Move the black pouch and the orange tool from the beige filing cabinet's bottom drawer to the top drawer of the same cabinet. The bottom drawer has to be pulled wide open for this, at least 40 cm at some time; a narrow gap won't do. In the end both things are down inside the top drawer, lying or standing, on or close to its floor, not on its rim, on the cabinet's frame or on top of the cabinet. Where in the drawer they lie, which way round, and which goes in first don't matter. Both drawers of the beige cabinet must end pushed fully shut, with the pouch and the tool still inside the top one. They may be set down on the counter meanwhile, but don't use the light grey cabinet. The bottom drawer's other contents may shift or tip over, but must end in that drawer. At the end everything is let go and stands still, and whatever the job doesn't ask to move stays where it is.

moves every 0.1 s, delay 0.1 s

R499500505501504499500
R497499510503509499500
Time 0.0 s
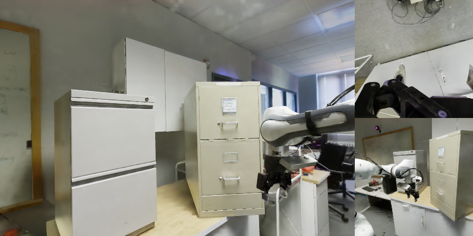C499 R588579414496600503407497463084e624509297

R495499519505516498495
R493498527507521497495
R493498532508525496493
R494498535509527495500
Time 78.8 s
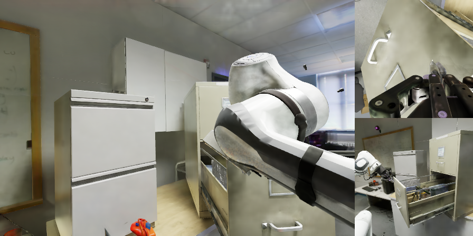C499 R551540385519577560446457572000e586546250

R502503564501495496500
R502503566502496497500
R501503571502495497500
R501503573502495497500
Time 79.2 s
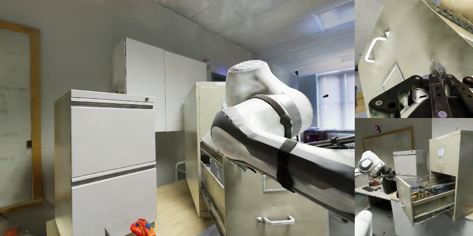C499 R551540395518576562444456570000e583542254

R501503573502494498500
R501503562501495498500
R501503562501495498500
R500502563501495498500
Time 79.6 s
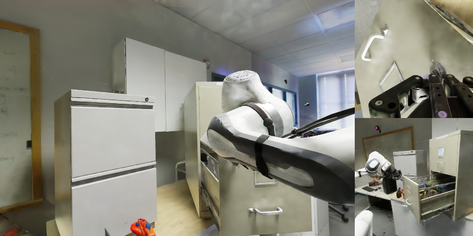C499 R551541410516574565440455566000e579535262

R498502566501495498500
R499502558501495498500
R498502562501495498500
R498501564501494498500
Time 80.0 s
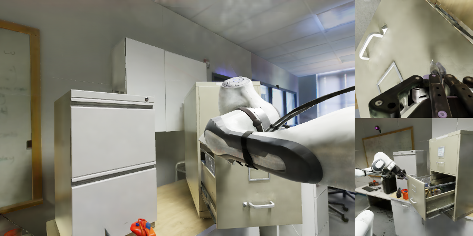C499 R550541420515573567439454564000e577530268

R497501568501494498500
R498501560501494499500
R498501562501494499500
R497501563502493498500
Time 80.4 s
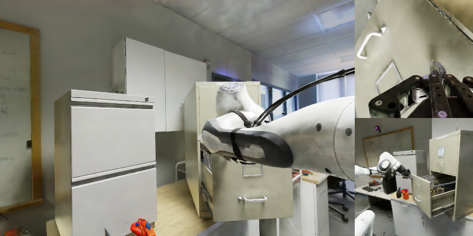C499 R550541432514572568436454562000e574525277

R497501567502493498500
R497501559502494498500
R497501561502494498500
R497501562502493498500
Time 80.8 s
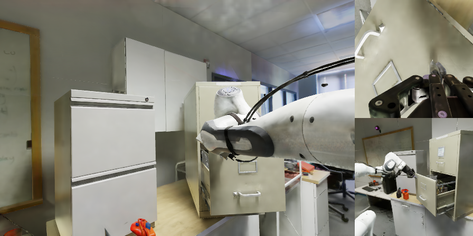C499 R549541446511570570434452559000e573520288

R496501566502492497500
R497500557502493498500
R496500559502493498500
R496500561502492498500
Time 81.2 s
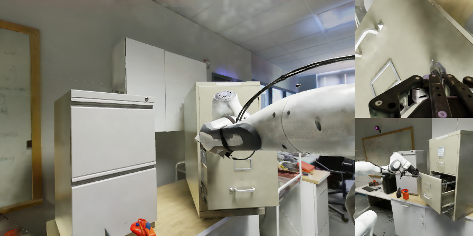C499 R548541457511569572432452556000e572517297

R496500565503492498500
R496500555503493499500
R496500556502492500500
R496500556502492500500
